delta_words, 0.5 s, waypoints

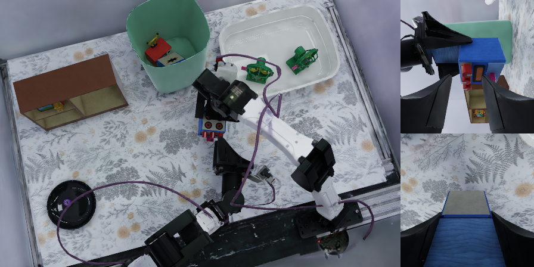R 40 1229 348, -12 95 29, 99 14 -7, 72. L 62 1239 263, 7 0 100, -15 99 1, 46. Camera 1387, 0 97 23, 100 0 0

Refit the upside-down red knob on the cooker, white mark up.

R up 1 tipaway 0 close 41 L right 3 up 3 away 14 tipright 1 close 1
